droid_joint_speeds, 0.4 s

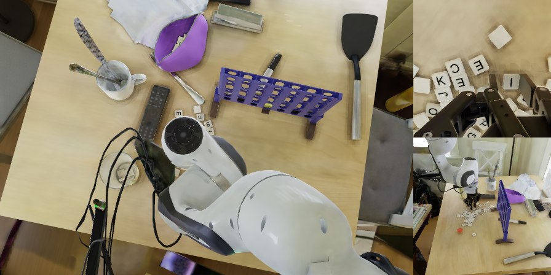R joints 8 33 25 -132 -39 157 108, 390 311 21, 0 -2 -100, 65 76 -2, 32. Camera 297 236 1051, 16 6 -99, 39 -92 1

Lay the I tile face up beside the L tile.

[0.01, 0.01, -0.01, 0.00, 0.00, 0.01, 0.00, 0.62]
